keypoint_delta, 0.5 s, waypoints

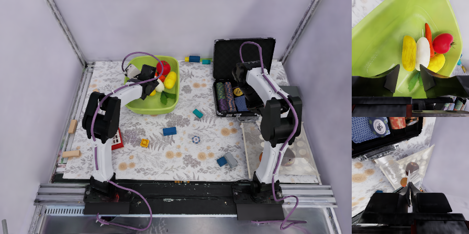R 356 807 492, 57 82 -5, 82 -57 -4, 2. L -161 880 696, -22 69 69, 68 -40 61, 63. Camera 950, -2 86 51, 100 2 0

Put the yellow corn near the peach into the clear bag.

R500500500504498500496503500 L502527514506498502500503497
